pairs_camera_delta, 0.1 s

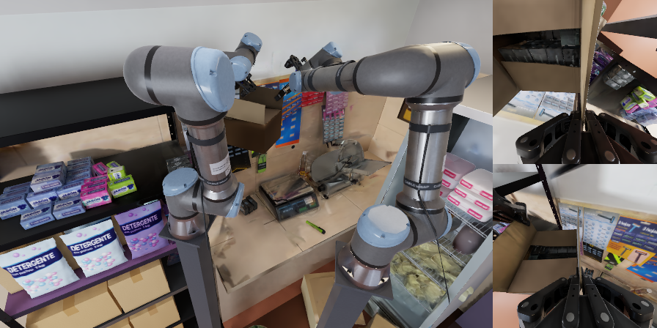R 146 -310 1176, -62 42 66, 50 -44 74, 4. L -112 -269 1115, -43 52 73, -50 54 -68, 4. Camera 748, 0 -80 -60

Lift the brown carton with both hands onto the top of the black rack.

R: position x=-9 y=-18 z=-17 rotation rx=+0.5 ry=+1.6 rz=+1.3 grip=-4 | L: position x=-11 y=-24 z=-9 rotation rx=+0.1 ry=+1.6 rz=+1.2 grip=-4
